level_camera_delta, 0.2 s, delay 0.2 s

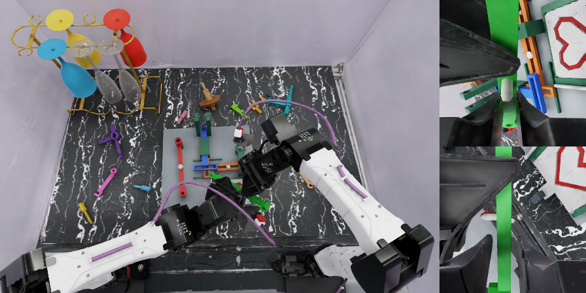R 83 659 128, -64 74 -20, 55 63 55, 28. L 31 681 156, 55 63 55, -21 74 -64, 14. Camera 839, 1 93 37, 100 -1 0

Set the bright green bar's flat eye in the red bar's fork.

R514485504504504502502 L500501500500500500486
